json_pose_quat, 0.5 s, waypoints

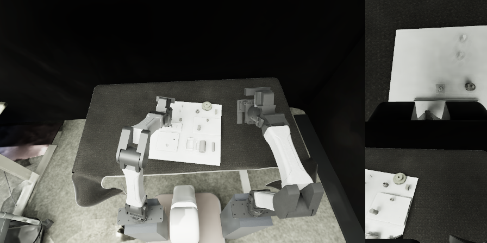R 340 -243 227, 74 2 -67, 2 -100 0, 73. L 454 137 37, 60 -5 -80, -17 -98 -7, 7. Camera -164 48 996, 55 -1 -84, -5 -100 -3
{"right": {"position": [0.340, -0.243, 0.227], "rotation": [0.005, -0.914, -0.010, -0.405], "gripper": 0.073}, "left": {"position": [0.454, 0.137, 0.037], "rotation": [0.005, -0.944, 0.091, -0.318], "gripper": 0.007}}

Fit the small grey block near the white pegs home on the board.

{"right": {"rotation": [0.005, -0.915, -0.010, -0.404]}, "left": {"position": [0.460, 0.139, 0.028], "rotation": [-0.017, -0.952, 0.090, -0.292], "gripper": 0.000}}
